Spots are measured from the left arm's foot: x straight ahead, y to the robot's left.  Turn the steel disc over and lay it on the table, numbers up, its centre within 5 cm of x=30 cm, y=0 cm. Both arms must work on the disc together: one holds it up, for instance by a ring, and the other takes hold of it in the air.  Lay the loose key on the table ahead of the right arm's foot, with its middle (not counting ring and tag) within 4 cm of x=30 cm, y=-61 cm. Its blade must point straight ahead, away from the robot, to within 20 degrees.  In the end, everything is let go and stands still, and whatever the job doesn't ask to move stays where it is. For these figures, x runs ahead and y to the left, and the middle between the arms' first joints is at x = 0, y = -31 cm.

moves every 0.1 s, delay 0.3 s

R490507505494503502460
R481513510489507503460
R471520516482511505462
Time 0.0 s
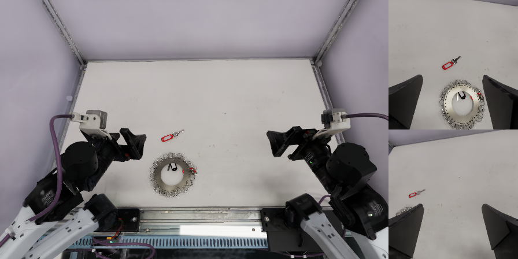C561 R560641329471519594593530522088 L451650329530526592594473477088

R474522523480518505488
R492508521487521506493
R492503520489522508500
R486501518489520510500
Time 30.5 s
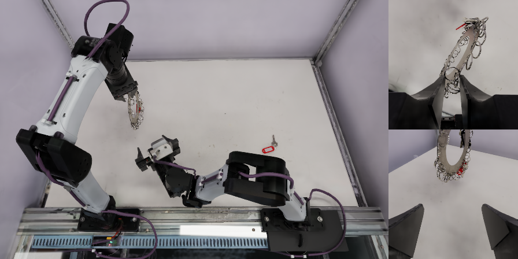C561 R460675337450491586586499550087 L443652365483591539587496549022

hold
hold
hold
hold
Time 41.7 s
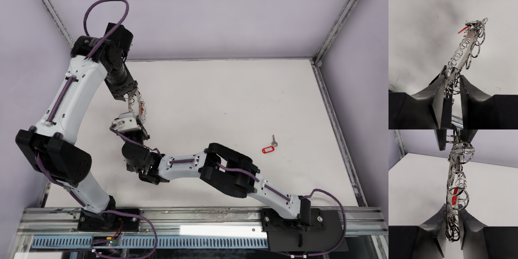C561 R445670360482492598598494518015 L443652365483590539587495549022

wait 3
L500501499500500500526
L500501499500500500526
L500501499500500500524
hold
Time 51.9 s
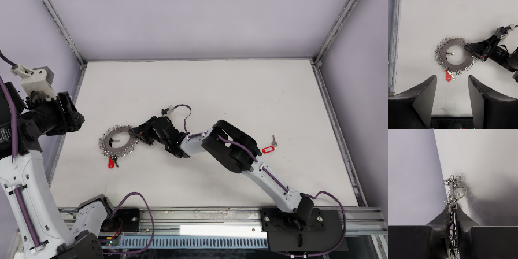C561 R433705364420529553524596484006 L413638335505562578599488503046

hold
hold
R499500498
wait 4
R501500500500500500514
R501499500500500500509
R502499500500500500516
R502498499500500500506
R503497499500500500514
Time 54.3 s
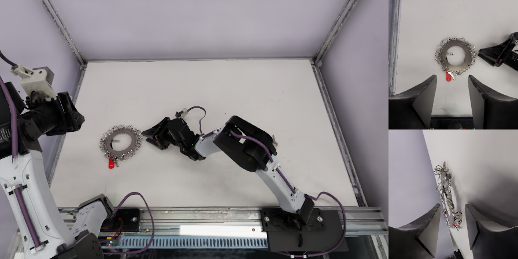C561 R450706359423538551532592480037 L413638335505562578599488503046

R538460493514493489500
R528483493508495490500
R520504492503497490500
R514516493499498492500
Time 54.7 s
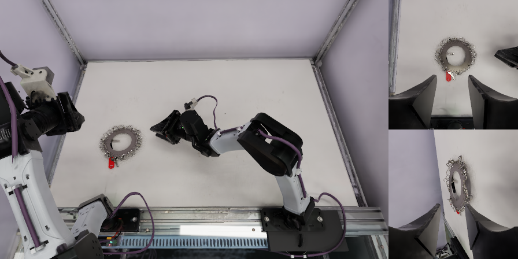C561 R461686357422534552538592497037 L413638335505562578599488503046

R513516494498499493500
R511512495498500495500
R511510496498500496500
R509507498498501497500
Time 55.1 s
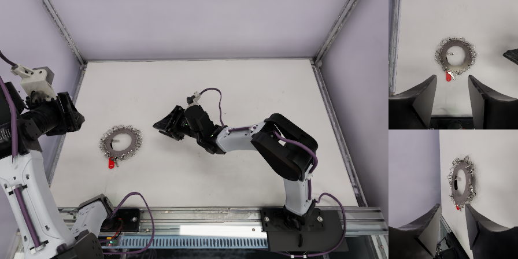C561 R464685356422535552542591502037 L413638335505562578599488503046

R506500500
R502494502
R501493501
R500496501
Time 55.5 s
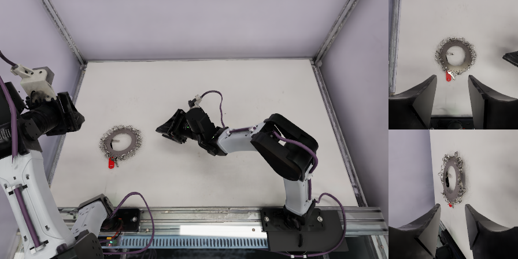C561 R466689355423540550546589500037 L413638335505562578599488503046

hold
hold
hold
hold
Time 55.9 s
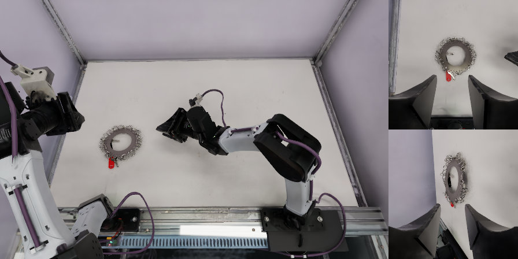C561 R467687355423539551546589500037 L413638335505562578599488503046

hold
hold
hold
hold
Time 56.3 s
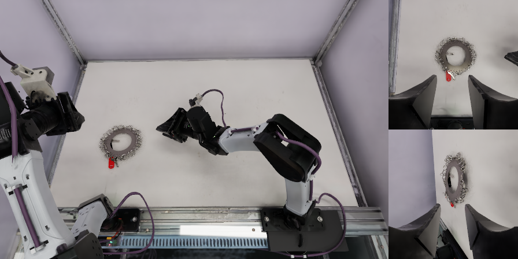C561 R467687355423539551546589500037 L413638335505562578599488503046

hold
hold
hold
hold
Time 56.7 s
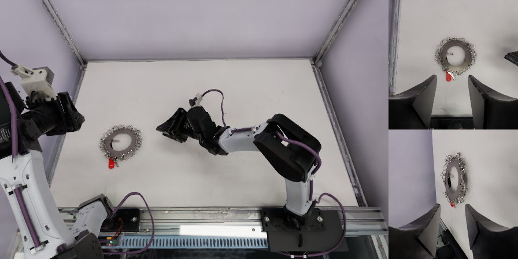C561 R467687355423539551546589500037 L413638335505562578599488503046

hold
hold
hold
hold
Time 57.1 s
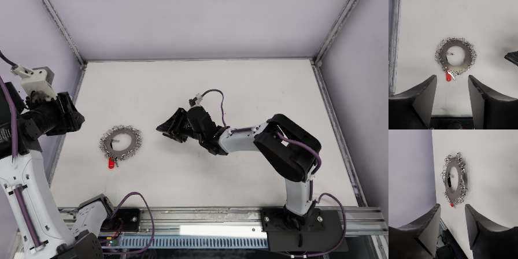C561 R467687355423539551546589500037 L413638335505562578599488503046

done
